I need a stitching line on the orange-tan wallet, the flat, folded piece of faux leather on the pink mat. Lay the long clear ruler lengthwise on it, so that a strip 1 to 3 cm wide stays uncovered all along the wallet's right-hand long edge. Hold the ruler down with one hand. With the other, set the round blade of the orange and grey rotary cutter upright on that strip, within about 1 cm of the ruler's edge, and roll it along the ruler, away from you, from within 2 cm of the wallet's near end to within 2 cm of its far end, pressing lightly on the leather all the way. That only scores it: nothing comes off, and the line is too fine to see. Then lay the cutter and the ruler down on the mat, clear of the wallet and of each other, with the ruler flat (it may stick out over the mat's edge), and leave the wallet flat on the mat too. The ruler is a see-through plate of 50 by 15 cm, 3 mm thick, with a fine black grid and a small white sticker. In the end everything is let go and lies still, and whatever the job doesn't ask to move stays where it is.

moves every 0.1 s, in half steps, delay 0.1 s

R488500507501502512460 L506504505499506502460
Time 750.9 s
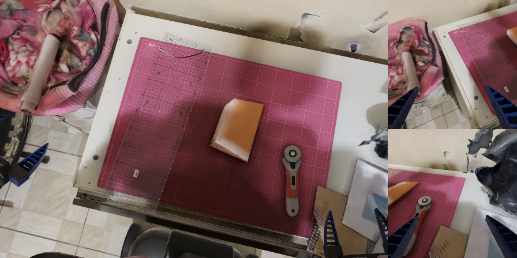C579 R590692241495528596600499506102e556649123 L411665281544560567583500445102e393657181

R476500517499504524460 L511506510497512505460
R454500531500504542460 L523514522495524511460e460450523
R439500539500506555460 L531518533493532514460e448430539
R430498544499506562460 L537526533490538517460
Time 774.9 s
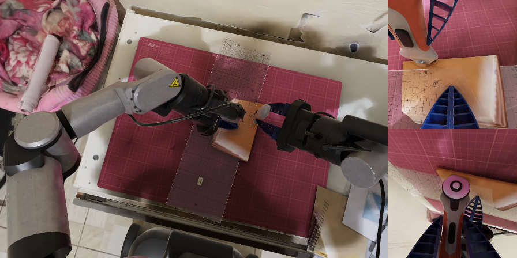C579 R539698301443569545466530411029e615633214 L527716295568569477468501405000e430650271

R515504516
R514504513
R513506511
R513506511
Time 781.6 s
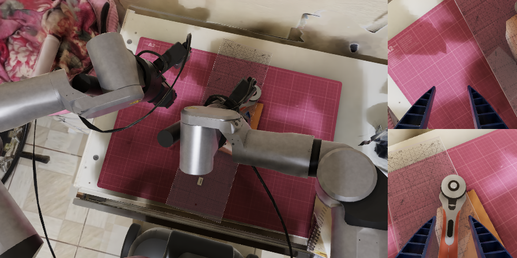C579 R528708307539580546577499436049e560627254 L480698317524594524570500429049e409619268

R503440479518510555500 L527502486
R517452475522512564500 L551506472
R516466472521510566500 L567508461
R520472468521510568500 L575510454
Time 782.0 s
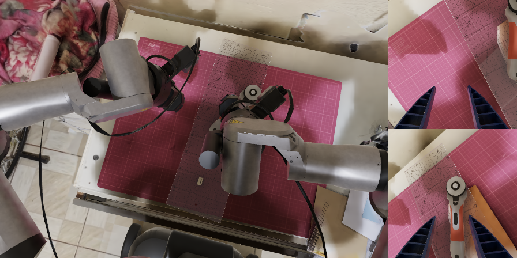C579 R529696304511582556565536434049e583622247 L487698313524594524571500430049e413620270

R520472468521512568500 L574508458
R523474467519514567500 L574510458502504501500
R523474467520514565500e596544364 L576508457
R523476467520514565500e578548358 L575510456
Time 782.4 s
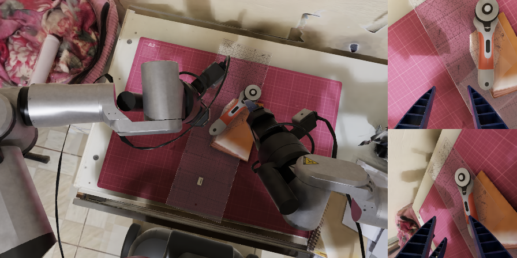C579 R531689300478568570532573439049e608627226 L502700305524594524571500430049e423623275

R524480465517514566500 L575508456
R525482466517512566500 L556508467
R527484467517512566500 L539506479
R526494473511512550500 L517504493
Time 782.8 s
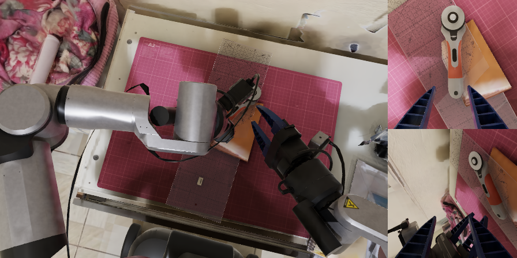C579 R534681295456538581488587452049e618637200 L516701297525594524570500429049e434625278

R523502480505510536500 L506502496
R511498492502506519500
R510504498500504504500e491520478
Re495510491
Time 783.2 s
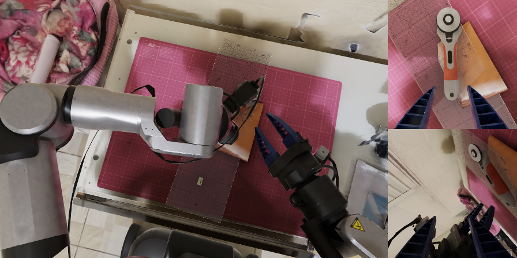C579 R537680291454525585467584457049e616648183 L517701297524594524570500429049e436625278

hold
hold
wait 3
L503514504
L505528507
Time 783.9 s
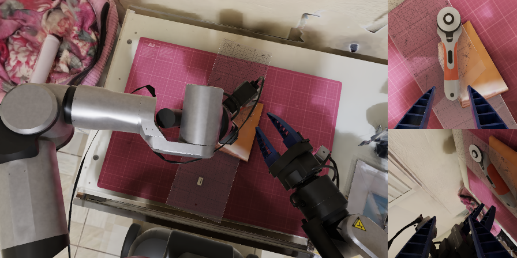C579 R537680291454525585467584457049e616649182 L517701297524594525570501429049e437626278

L509548509498498499500
L510560511
L507552508
L506540505
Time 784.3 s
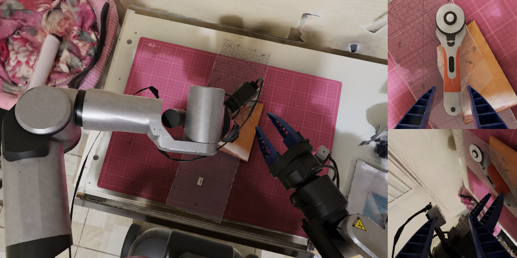C579 R537680291454525585467584457049e616649182 L519710299524594525571500429049e439630278

L507526503
L504520502
L503508499e499518497
Le497516496
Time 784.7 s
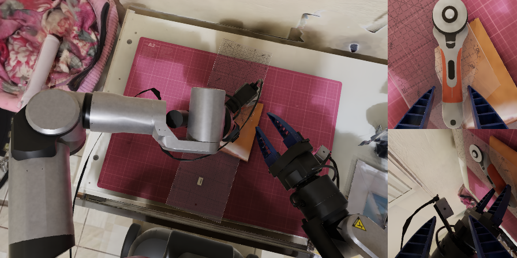C579 R537680291454525585467584457049e616649182 L520715300524594525571501429049e440633278

hold
hold
hold
hold
L501500498500500500460
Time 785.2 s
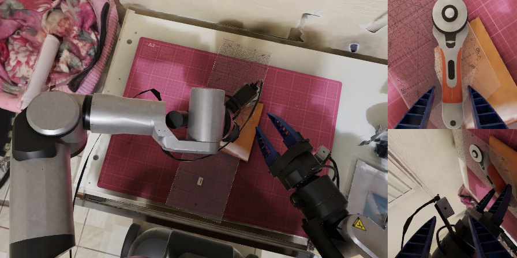C579 R537680291454525585467584457049e616649182 L520715300524594524571500430049e440635277

L500500500500500500460
L500500500500500500464
L500500500500500500472
L500488500500500500472
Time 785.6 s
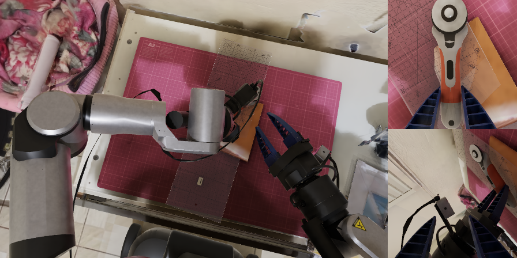C579 R537680291454525585467584457049e616649182 L520715300524594524571500429028e440635277

L500476500500500500472
L499452502495496496490
L496438503493492492490
L493434501477482478490
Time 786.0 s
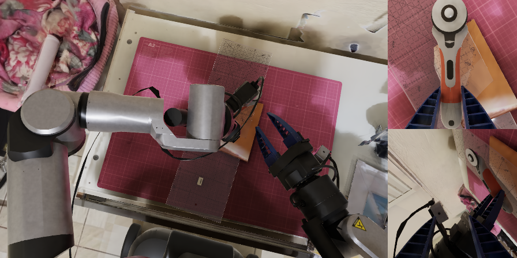C579 R537680291454525585467584457049e616649182 L520710299525594522572497431028e438633277

L488438492463472467490
L482448496457466461490
L484458492455468460490
L481464493454466462490
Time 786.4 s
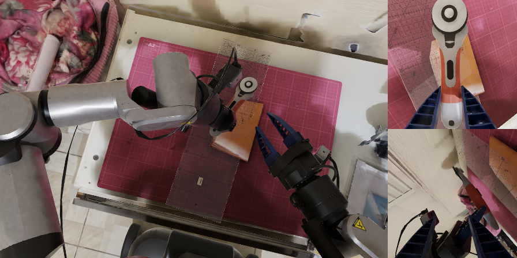C579 R537680291454525585467584457049e616649182 L518698297544590503578463450028e425631275

L480466495454466462490
R487502500 L481464493455466460490
R476502499 L478466494454466462490
R449500495 L479466492454466462490
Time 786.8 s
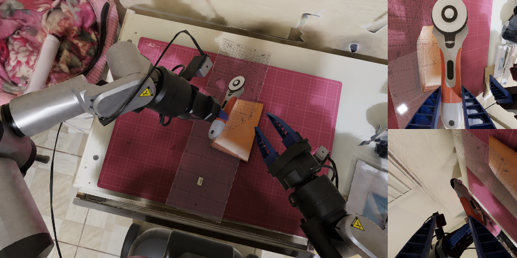C579 R536680291454525585467584457049e615651183 L515690294568572489571431485028e412636268

R431502496499500502500 L480466495454466462490
R419500494 L479466492454466462490
R419500494 L481466493454466462490
R438500495 L483476494465474472490
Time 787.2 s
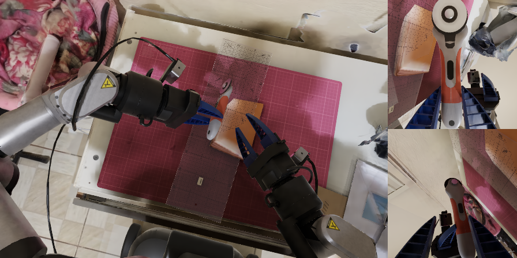C579 R523681291455526586467584457049e610658189 L512682292588545487547416526028e402643259

R455498496 L487484496474482481490
R480498499 L494490499487492489490
R491498500 L497496501
hold
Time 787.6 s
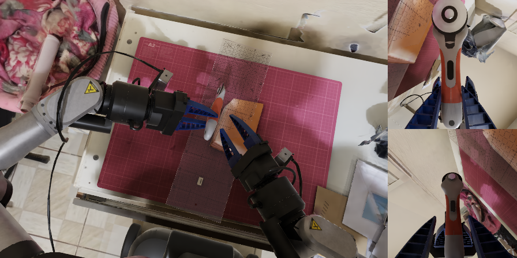C579 R516681290454525585466584457049e606664193 L510680291594533491534416543028e398647253

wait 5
R495502511
R490506522
R483510534502498501500
R479512543
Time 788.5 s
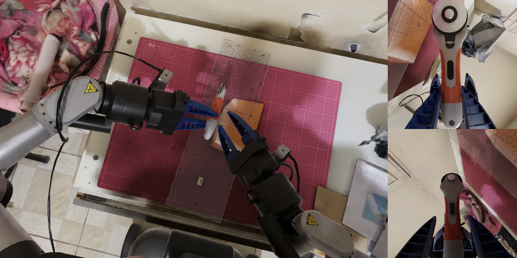C579 R515682293454525585467584457049e605665195 L510679291594533491533416543028e398647253

R480510541502498501500
R482506533
R487506523
R490504517
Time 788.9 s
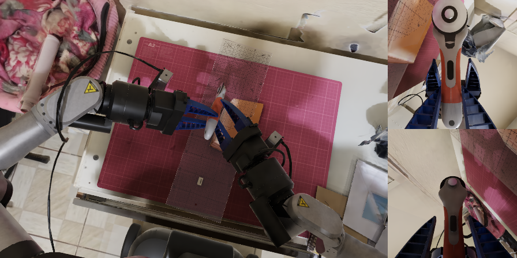C579 R511684301453524585467584458049e601667201 L510679291594533491533416543028e398647253

R494502508500498500460
R497500501500498500460
R500500500500500500464
R502498501500500500473
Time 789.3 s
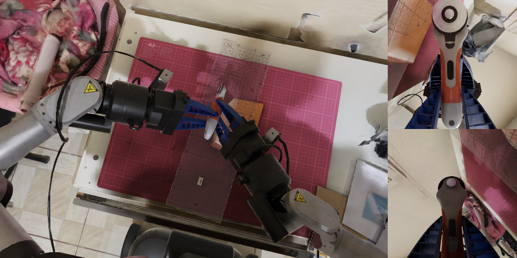C579 R510685302452524585467584457028e600667203 L510679291594532491533416543028e398647253

R502498501500500500473
R502498501500500500473
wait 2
L500502500500500500520
L500502500500500500520
L499502502500500500517
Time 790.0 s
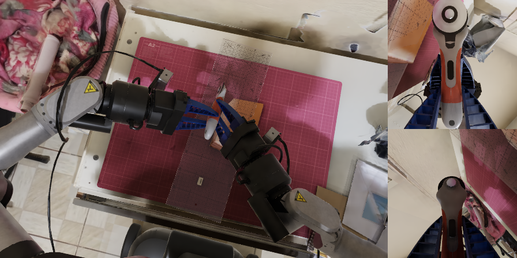C579 R510685302452524585467584457028e600667203 L510679291594532491533416543037e398647253

hold
L485496499
L470490501
R504506487 L456492508516510499500
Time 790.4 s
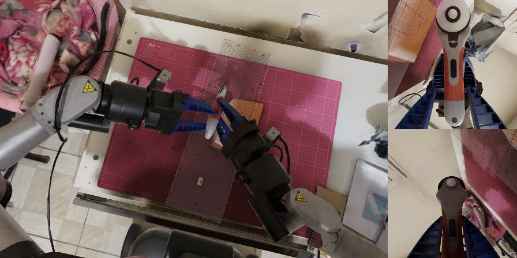C579 R510684302453524585467584457028e601667203 L508679291594532490533416543047e398647252

R511510472 L450496511532520498500
R523518451498496499490 L482516514550532498460
R530522439 L518534509563542497460
R537526433498496499490 L540542504566548496466
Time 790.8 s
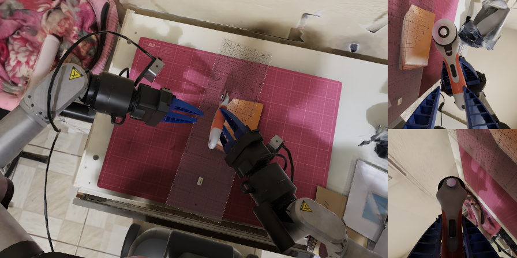C579 R513686296451524584468585457028e603666196 L502681292592536482538408510024e399648253

R535528432497496501490 L542544505566548496486
R537528433497496501490 L544544506569548495500
R536528431497496501490 L542544505569548495500
R538528431498496499490 L542546505566546496500
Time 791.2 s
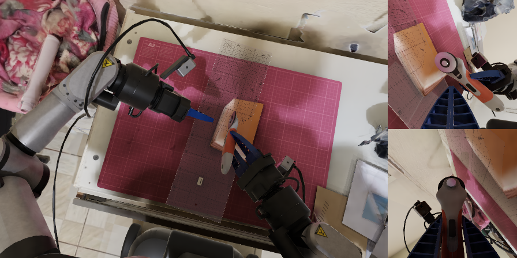C579 R519690282447523582470585456028e606663179 L510691293584546472528417451000e412654261

R538528431 L542546505568546497500
R538528434497498501490 L540546504568548497500e545490526
R537528433497496501490 L542544505568548497500e541490524
R534526448 L541548507570548498500
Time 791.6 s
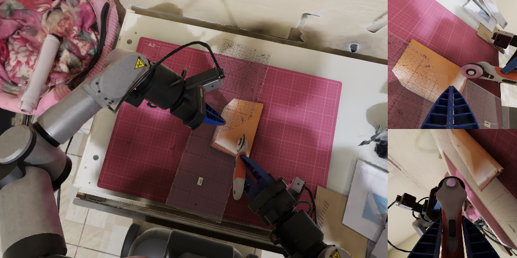C579 R525694269444523580471585455028e604659161 L518701294575559470502453412000e422654266

R528520460 L542548505568548497500
R514514480 L534536503552536498500
R505514494 L527524500538528499500
R502516501 L513516500521514499500
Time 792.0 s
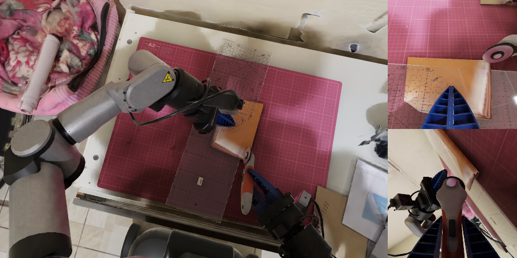C579 R530698262444524579471584454028e600657151 L525710295568570477473494404000e429655268

R500522500e495508502 L507512499505504498500
R500518500 L503520499
R499514497 L501526498
R500506500 L501524498
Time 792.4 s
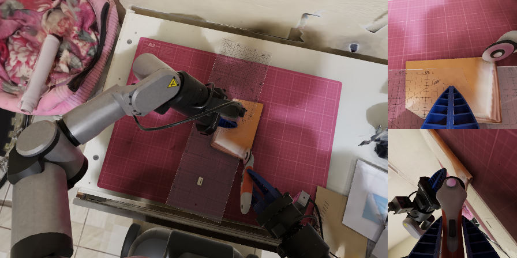C579 R530701262444524579472584455028e599658151 L526714295567570478469500405000e430656268

L500518500
L502508501
L500504500
L498504499
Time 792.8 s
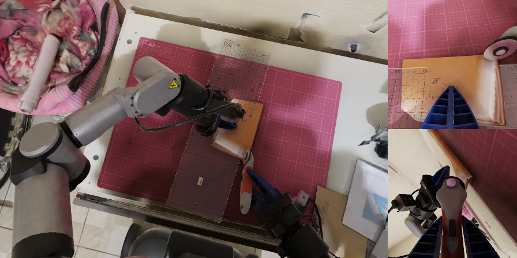C579 R530701262444524579472584455028e599658151 L526716295568570478469500405000e431657267

L498504499
L498504499
L498504499
L498504499
L498504499
R499504497499496502490 L498504499
R497508496501496503490 L498506499
R499512497501496503490 L498506499
R500512500 L498504499
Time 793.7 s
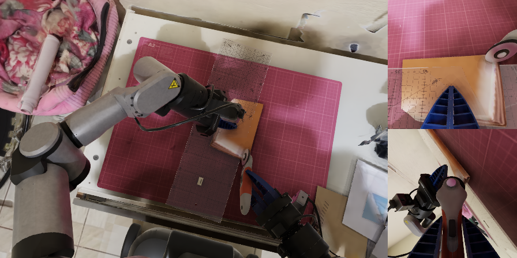C579 R529702262442523578471584454028e598659151 L526716295568570478469500405000e431657267

R502510501 L498504499
R500506500 L498504499
R500504500 L498504499
L498506499
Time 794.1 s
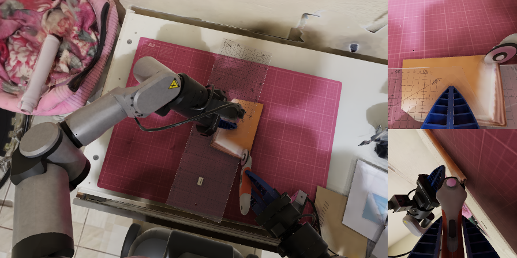C579 R529704262442523578471584454028e597660152 L526716295568570478469500405000e431657267

L498506499
L498504499
L498504499
L498504499
L498504499
L498504499
R503502504 L498504499
R505502509 L498504499
R506502514 L498504499
R507502517 L498504499
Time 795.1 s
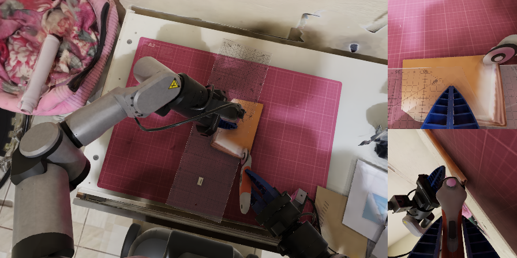C579 R529704263441522578471584454028e598661153 L526716295568570478469500405000e431657267

R508502515 L498504499
R506504514 L498504499
R506504514 L498504499
R508504515 L498504499
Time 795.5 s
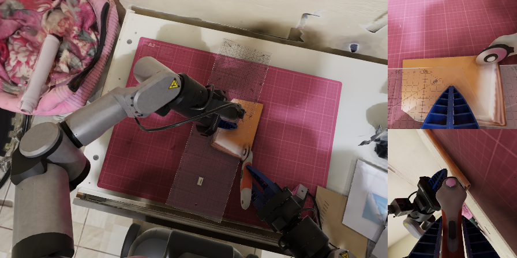C579 R530704265441522578471584454028e599661155 L526716295568570478469500405000e431657267

R509502513 L498504499
R507500508 L498504499
R507502508 L498504499
R508502511 L498504499
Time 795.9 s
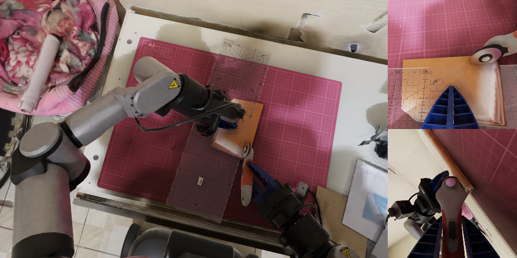C579 R530704267441522578471584454028e600662157 L526716295568570478469500405000e431657267

R508502511 L498504499
R506502510 L498504499
R506502510 L498504499
R507502508 L498504499
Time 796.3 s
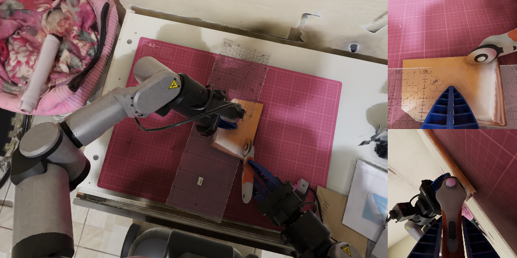C579 R531704269441522578471584454028e600662158 L526716295568570478469500405000e431657267

R505502507 L498504499
R505502507 L498504499
R507502508 L498504499
R507502508 L498504499
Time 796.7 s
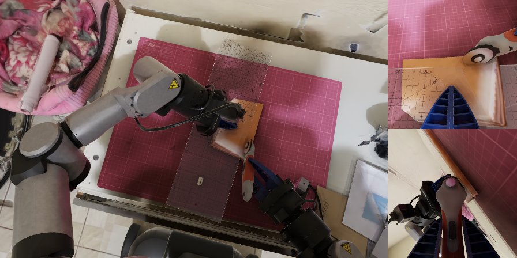C579 R531704270441522578471584454028e600662159 L526716295568570478469500405000e431657267

R506502510 L498504499
R506502510 L498504499
R507502508 L498504499
R506502505 L498504499
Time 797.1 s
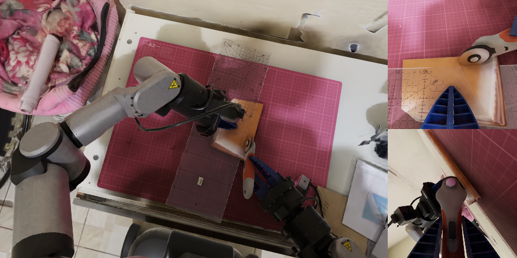C579 R532704271441522578471584454028e601663160 L526716295568570478469500405000e431657267

R505502503 L498504499
R505502503 L498504499
R504502502 L498504499
R504502502 L498504499
R504502502 L498504499
R504502502 L498504499
R504502502 L498504499
R504502502 L498504499
R504502502 L498504499
R504502502 L498504499
R504502502 L498504499
R505502507 L498504499
R507502512 L498504499
R508502520 L498504499
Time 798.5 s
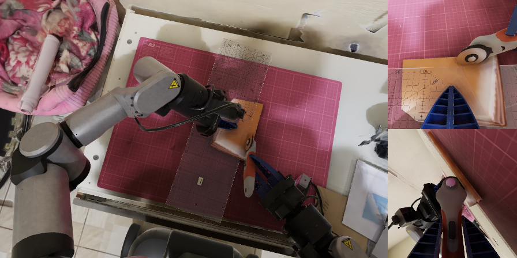C579 R532704272441522578471584454028e601663162 L526716295568570478469500405000e431657267

R508502524 L498504499
R509506527 L498504499
R510508525 L498504499
R508506524 L498504499
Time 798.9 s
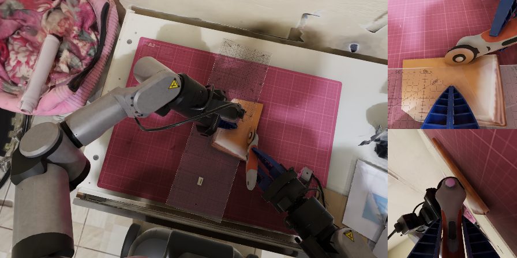C579 R534705277441522578471584454028e603663166 L526716295568570478469500405000e431657267

R508502524 L498504499
R509500527 L498504499
R510502525 L498504499
R508500524 L498504499
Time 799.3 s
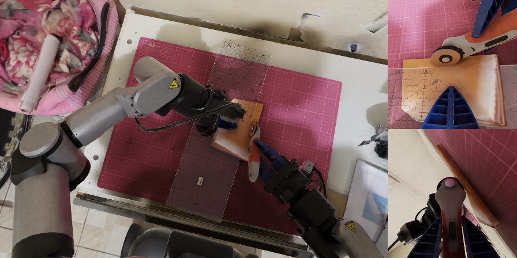C579 R536705282441523578471584454028e604664170 L526716295568570478469500405000e431657267

R508500526 L498504499
R508504526 L498504499
R508506526 L498504499
R507506523 L498504499
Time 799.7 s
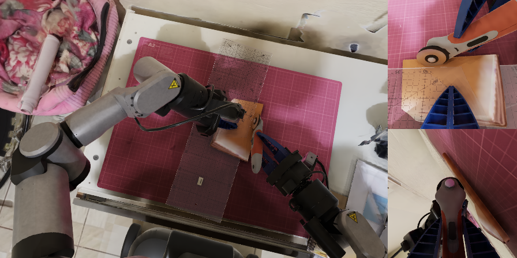C579 R537705287441523578471584454028e604664175 L526716295568570478469500405000e431657267

R507502521 L498504499
R505502513 L498504499
R505502513 L498504499
R504502515 L498504499
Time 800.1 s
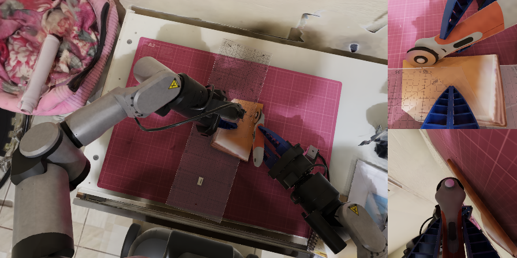C579 R538705291441522578471584454028e605665178 L526716295568570478469500405000e431657267

R506502516 L498504499
R503502508 L498504499
R501502507 L498504499
R502502510 L498504499
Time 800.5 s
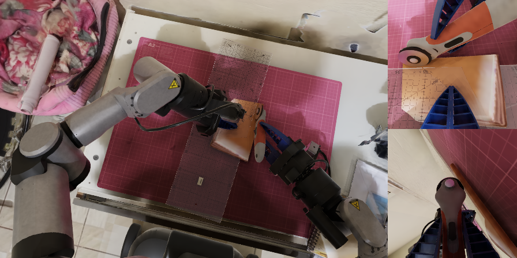C579 R539705293442523578471584454028e605665180 L526716295568570478469500405000e431657267

R503502512 L498504499
R502502510 L498504499
R501502507 L498504499
R499502506 L498504499
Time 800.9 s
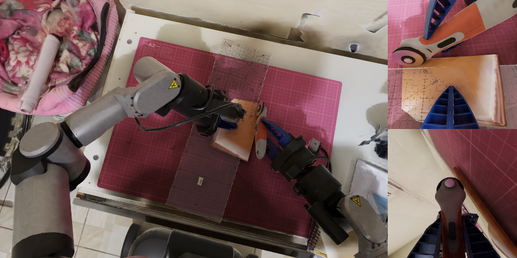C579 R540705295442523578472584454028e605665182 L526716295568570478469500405000e431657267

R499500506 L498504499
R500502504 L498504499
R500502504 L498504499
R501500507 L498504499
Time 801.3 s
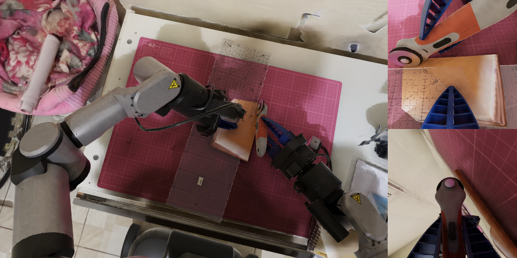C579 R541705297442523578471584454028e605665183 L526716295568570478469500405000e431657267

R501500507 L498504499
R499502506 L498504499
L498504499
R498502504 L498504499
